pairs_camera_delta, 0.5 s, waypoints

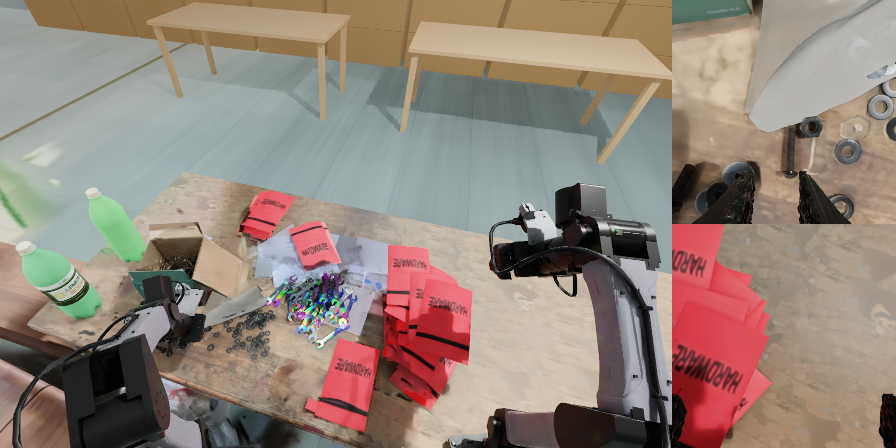R 374 85 679, -4 25 97, 100 -3 5, 94. L -377 281 868, -3 38 92, 100 8 0, 24. Camera 867, 0 -70 -71

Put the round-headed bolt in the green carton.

R: position x=+0 y=+0 z=+0 rotation rx=+0.0 ry=+0.0 rz=+0.0 | L: position x=+5 y=+20 z=+9 rotation rx=-2.8 ry=+2.4 rz=+0.0 grip=+1
